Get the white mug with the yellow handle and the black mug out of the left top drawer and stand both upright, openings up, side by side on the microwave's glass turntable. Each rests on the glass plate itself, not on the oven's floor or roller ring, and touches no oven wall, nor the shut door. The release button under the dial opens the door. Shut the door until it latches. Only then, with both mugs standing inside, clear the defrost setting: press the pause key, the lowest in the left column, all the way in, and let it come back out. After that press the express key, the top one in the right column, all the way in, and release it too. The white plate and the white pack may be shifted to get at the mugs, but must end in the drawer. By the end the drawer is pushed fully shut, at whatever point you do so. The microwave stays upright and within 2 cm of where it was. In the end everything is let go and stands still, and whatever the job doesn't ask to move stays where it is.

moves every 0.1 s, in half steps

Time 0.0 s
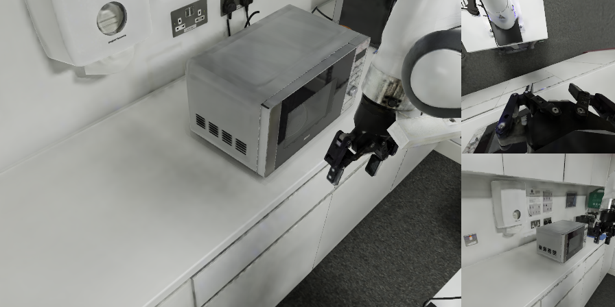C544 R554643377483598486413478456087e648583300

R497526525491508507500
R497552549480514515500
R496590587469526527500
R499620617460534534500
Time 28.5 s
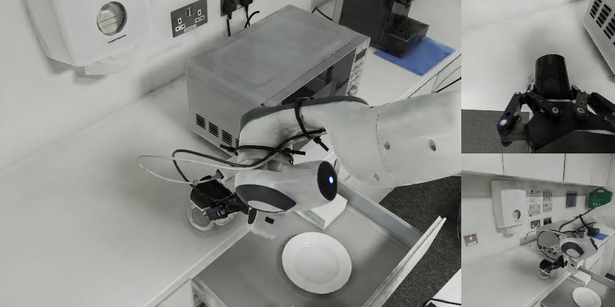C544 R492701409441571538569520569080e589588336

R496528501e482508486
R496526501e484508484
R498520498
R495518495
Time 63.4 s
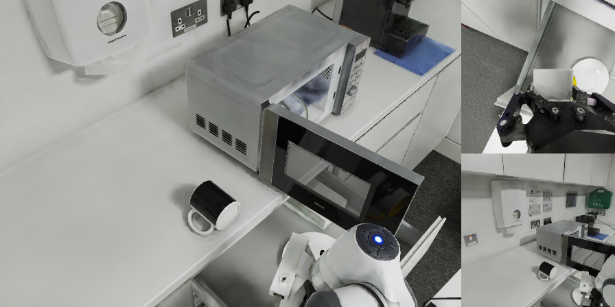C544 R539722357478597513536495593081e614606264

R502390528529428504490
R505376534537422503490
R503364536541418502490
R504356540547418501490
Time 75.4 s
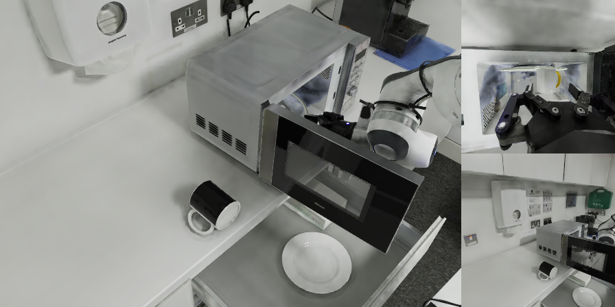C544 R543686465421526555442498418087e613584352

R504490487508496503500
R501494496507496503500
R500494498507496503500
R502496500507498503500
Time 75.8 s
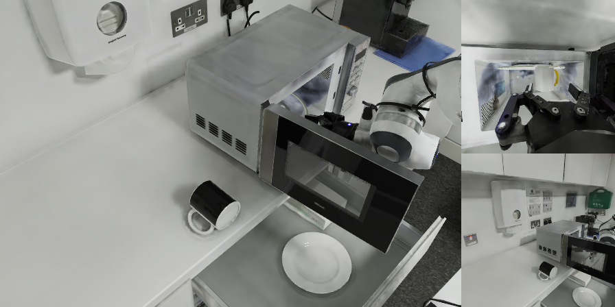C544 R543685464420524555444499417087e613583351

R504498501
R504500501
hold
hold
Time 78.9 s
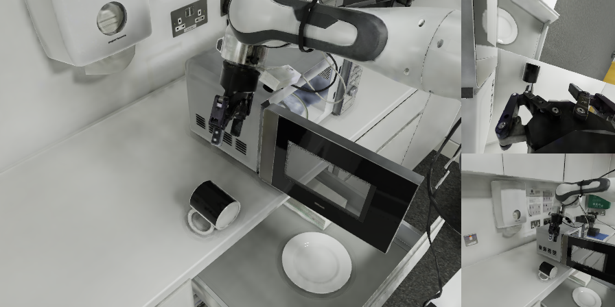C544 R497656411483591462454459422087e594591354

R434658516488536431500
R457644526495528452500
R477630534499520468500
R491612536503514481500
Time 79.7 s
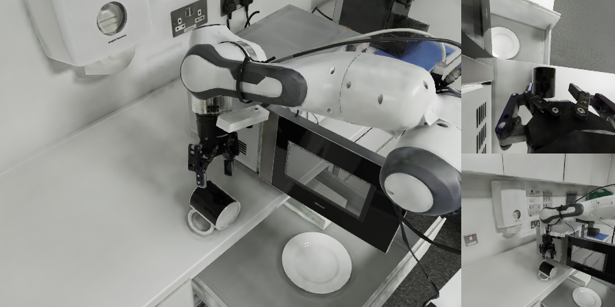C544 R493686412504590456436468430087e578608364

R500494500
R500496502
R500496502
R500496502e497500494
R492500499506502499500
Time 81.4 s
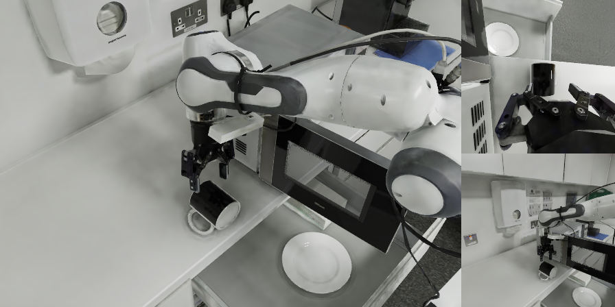C544 R490688411503593463433475431087e579606361

hold
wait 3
R505516503
R509530505
R513544504
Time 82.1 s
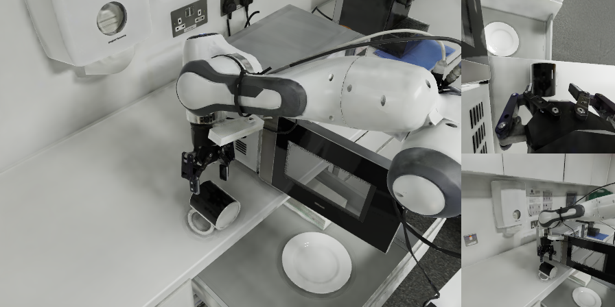C544 R490689411503593464432475431087e579606361

R515550506
R516550502
R514546500
R512542496499496504500
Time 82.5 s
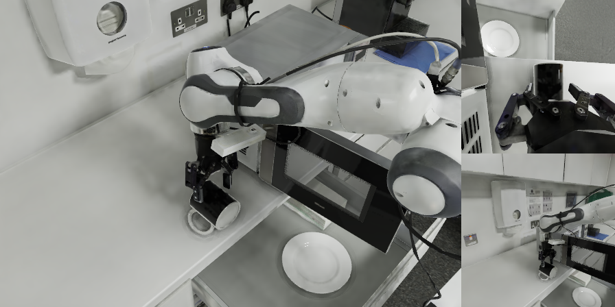C544 R492697411503593464430476432087e579606361

R507536493499494504500
R505532489499494504500
R502528486499494504500
R500526486499494504500
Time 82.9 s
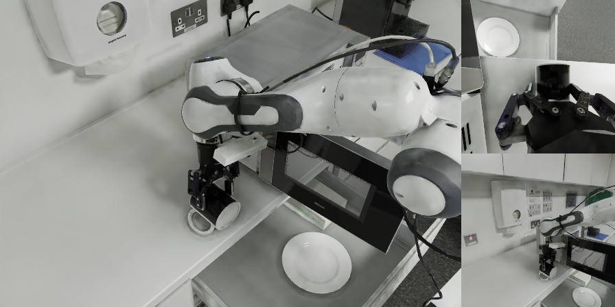C544 R493703410503593464431476432087e579606361

R500526486499494504500
R501516490499494504500
R501508494497496505500
R499500496497496505500
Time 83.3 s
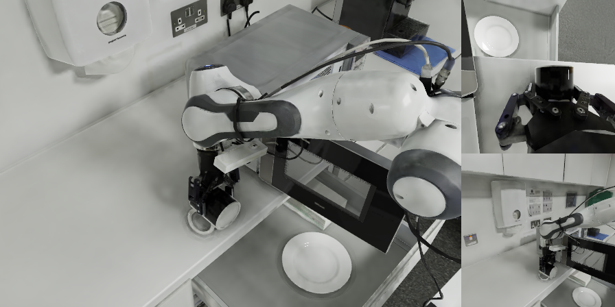C544 R493706409504593464431477432087e578606360

R498496498497496505500
R498496498497496505500
R498496498497496505500
R498496498
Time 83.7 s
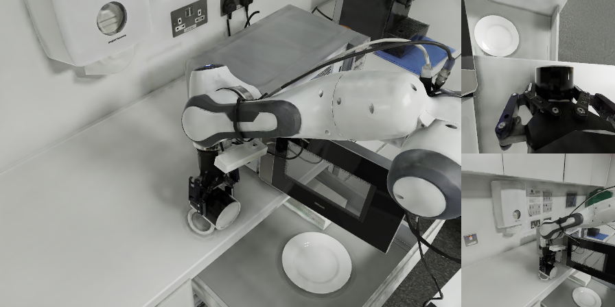C544 R493706409504593464432476431087e578606360

hold
hold
hold
hold
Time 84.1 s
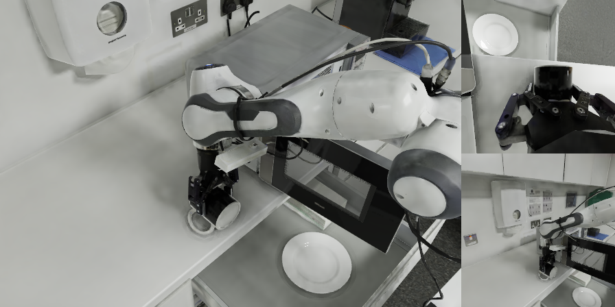C544 R492706408503593463433474431087e578606360

hold
R502500500500500500460
R502500500500500500460
R502500500500500500460
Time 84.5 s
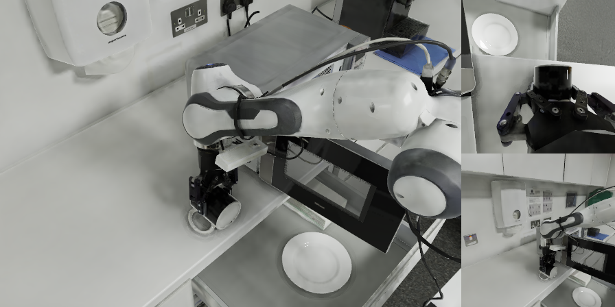C544 R492705408502593463433474431080e579606361

R502502500500500498460
R502502500500500498460
R502502500500500498460
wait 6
R502484500
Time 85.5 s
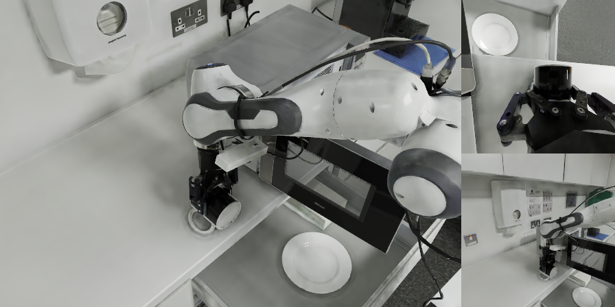C544 R492705408502593463433474431080e579606361

R502468498
R495438495
R487406494
R481378493
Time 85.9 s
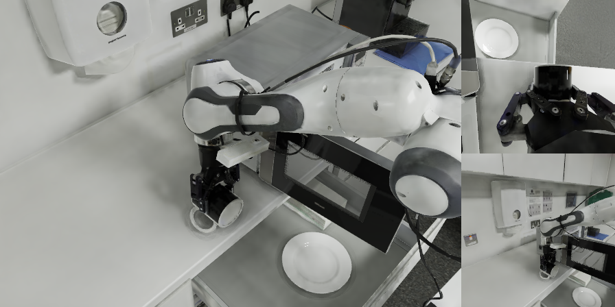C544 R494703408504592461433474431080e579605360

R479362493
R481364495
R481372497506502501490
R486412502506504499490
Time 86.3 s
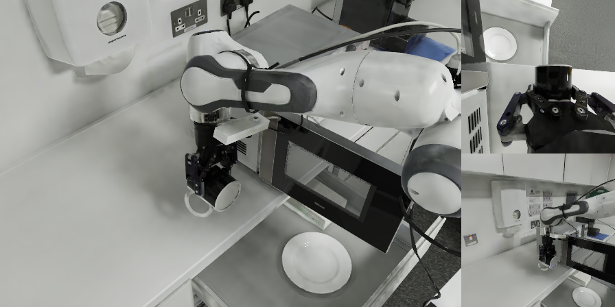C544 R492685406503592461434472430080e582602358

R488446504506504499490
R491474505506504497490
R493486507
R493488507
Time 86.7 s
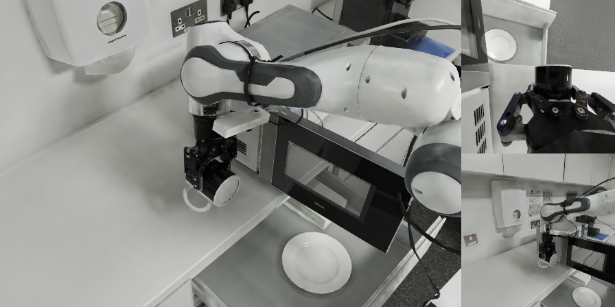C544 R491680405502592462433472431080e582601358

R493488507
R493488507
R493490507
R495494505
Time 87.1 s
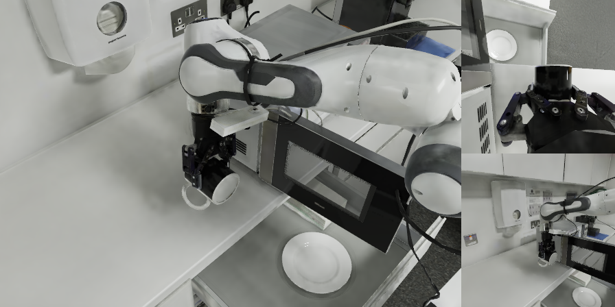C544 R491678406502593463432474431080e582601357

R497498505
R498502502
R498506502
R498504502
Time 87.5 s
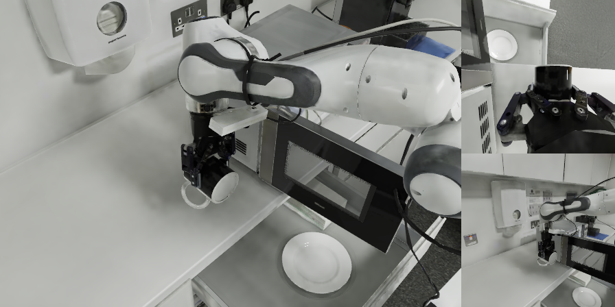C544 R490678406503593464432475431080e582601358

R500502500
hold
hold
hold
R503462504504492512490
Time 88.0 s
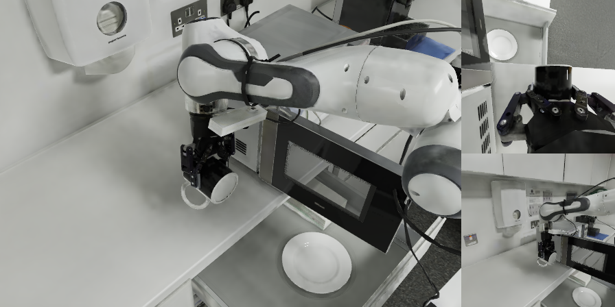C544 R490678406503593464432475431080e582601358

R505426507509484523490
R512372514520476540490
R519330519526470553490
R538310527531468564490
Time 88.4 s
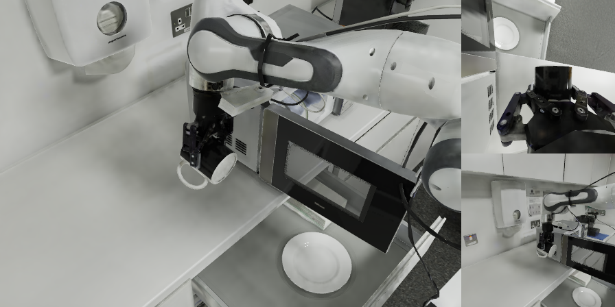C544 R489661410491596472444472422080e588595354

R557306528532470568490
R578320535529476575490
R591336540527480577490
R609360553526488581490
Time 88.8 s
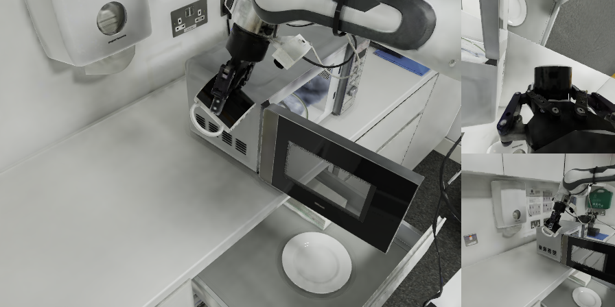C544 R498631419462591483465469412080e606583345

R620378564524496581490
R636404573524506581490
R647424580524514581490
R658462584522522580490
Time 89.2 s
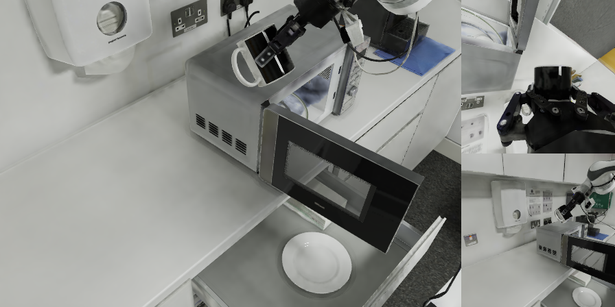C544 R517613433430571493476467409080e624578335

R664490586521530578490
R663538580521536574490
R658572572520542568490
R643610556518544558490
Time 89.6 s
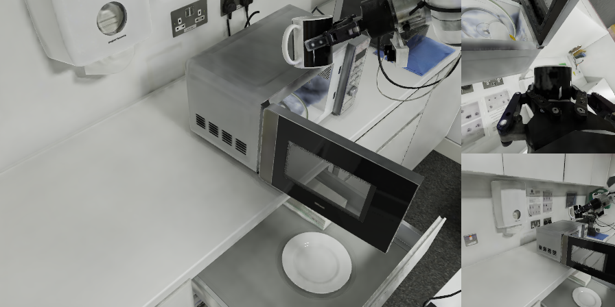C544 R540615448409541510474465410080e635578328

R630634546517546548490
R612652534517548536490
R601660530516548528490
R587668528516550516490
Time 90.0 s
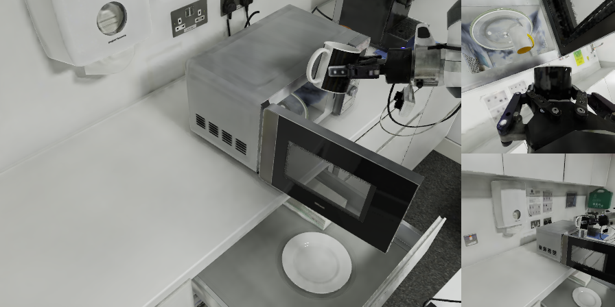C544 R556635455407520532463465414080e639578328

R579676531517550506490
R564680537517552491490
R553682543518554481490
R537668545518550469490
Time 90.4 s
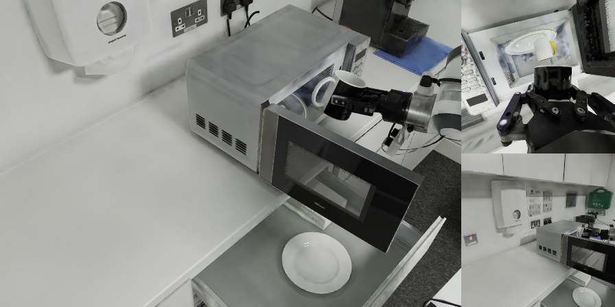C544 R565658462418515555443472423080e634578334

R525654545517548461490
R512626539514540456490
R505604534512534456490
R504578530508528458490
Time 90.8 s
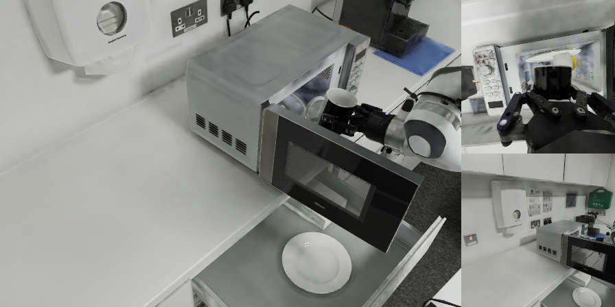C544 R565674468433521571426488433080e625579342

R508562525507524463490
R512546514502516471490
R515534504499512480490
R518528495496508484490
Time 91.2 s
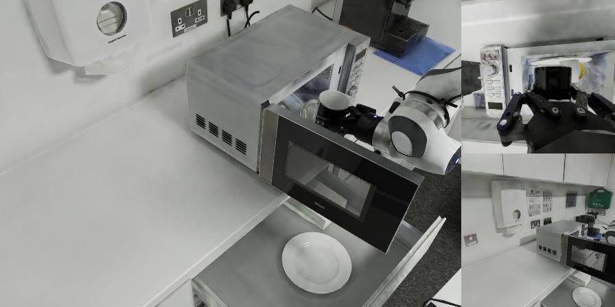C544 R564678472439524575422498438080e620580345

R519524491496508488490
R519522489496506488490
R518522487496506488490
R514520488495506491490
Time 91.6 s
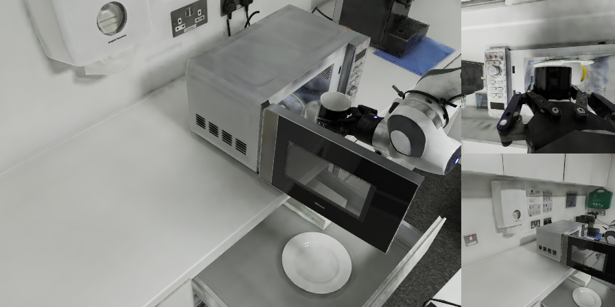C544 R565680472441527577421500439080e620580345

R508512489497504494490
R503504490
R501500492
R501498494
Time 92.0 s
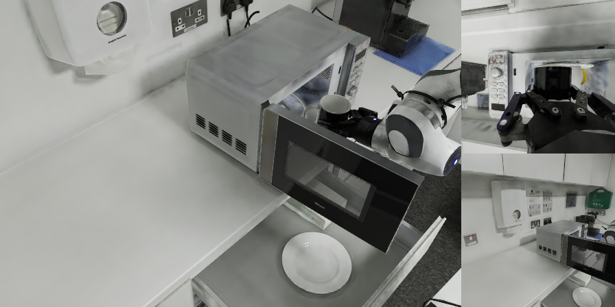C544 R566682471443529577420501440080e620580345

R503496493
R503496495
R503496495
R501494496
R502494498
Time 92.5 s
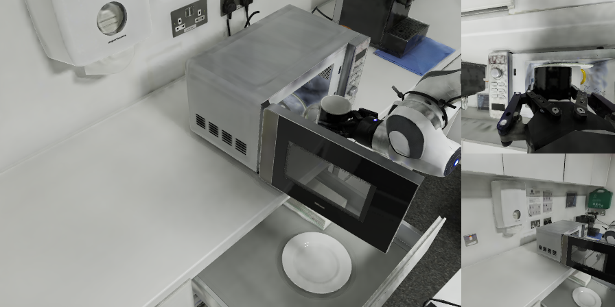C544 R566682471443529577420501440080e620580345

R502496500
hold
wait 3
R483504523
R464506546
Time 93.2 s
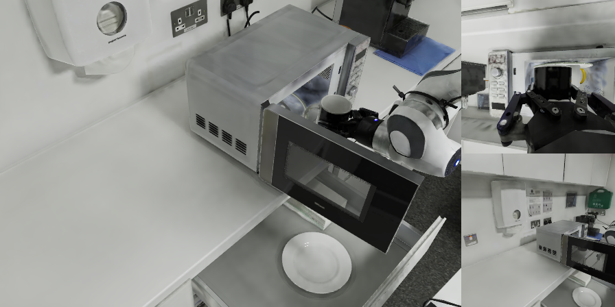C544 R566681471443528577420501440080e620580345

R447508566
R429514583
R420524590
R418530591494498501490
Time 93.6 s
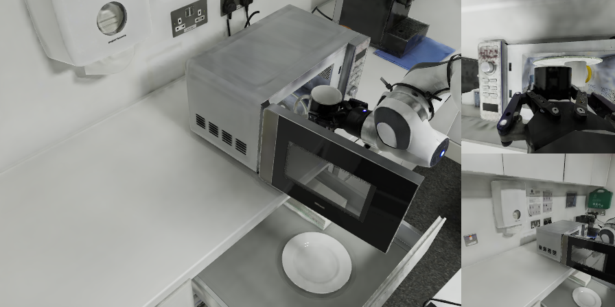C544 R559679479442526578420503440080e615582349

R422534588492498501490
R427532585492500499490
R431532583492500499490e411554555
R432530578492502499490e412556551
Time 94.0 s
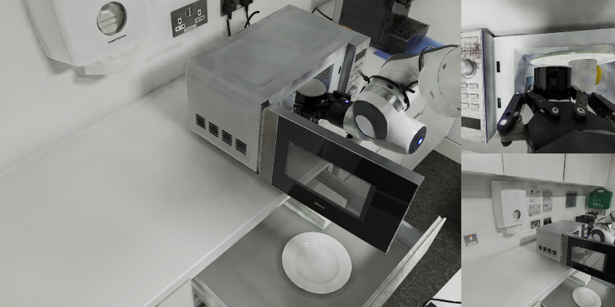C544 R551680487442526577421502439080e607586355

R436530574494502499490
R439530569494502499490
R449530566494502499490
R455530563494502499490
